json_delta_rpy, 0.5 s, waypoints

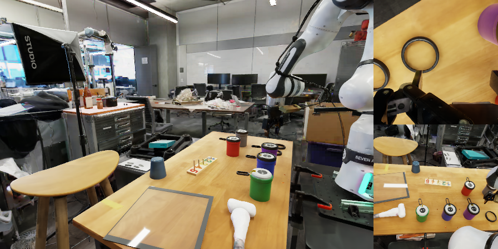R 319 -278 121, 1 0 -100, 50 87 0, 82. Camera 251 832 426, 46 -86 -23, -88 -48 -1

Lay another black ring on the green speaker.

{"arm": {"position": {"x": 13.1, "y": -70.7, "z": -99.1}, "rotation": {"roll": 0.3, "pitch": 0.2, "yaw": 0.1}}}
